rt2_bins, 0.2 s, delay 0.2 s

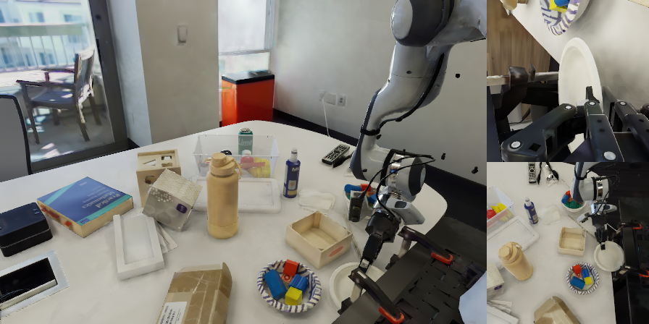R 264 -60 43, -17 88 -45, 15 -43 -89, 11. Camera 44 529 639, 66 -59 -47, -65 -76 2

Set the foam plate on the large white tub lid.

0 128 128 128 128 128 128 227
